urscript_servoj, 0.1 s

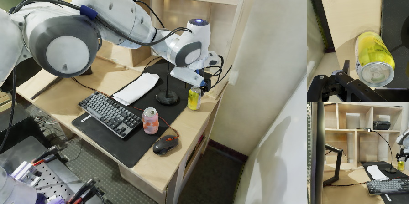R joints -22 51 5 -72 -1 134 -13, 763 -249 111, 18 -2 -98, 13 99 0, 89. Camera 105 -478 624, 61 44 -65, 58 -81 -1
servoj([-0.3829, 0.8878, 0.0821, -1.2545, -0.0200, 2.3344, -0.2234])
rq_move(1)

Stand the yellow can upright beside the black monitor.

servoj([-0.3810, 0.9431, 0.0809, -1.2031, -0.0174, 2.3635, -0.2197])
rq_move(0)
